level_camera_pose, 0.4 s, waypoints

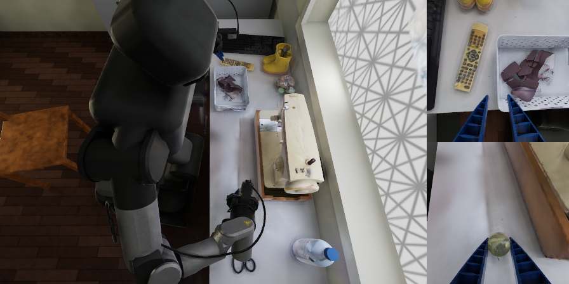R 124 943 173, 12 75 66, 98 0 -17, 31. L 44 849 839, 42 90 -8, 0 -9 -100, 29. Camera 980, 0 92 40, 100 0 0
R531736293512575566598500483031 L511712460542590492500491400029

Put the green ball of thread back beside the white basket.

R527736315507575566599503486020 L511712460542590492500491400030
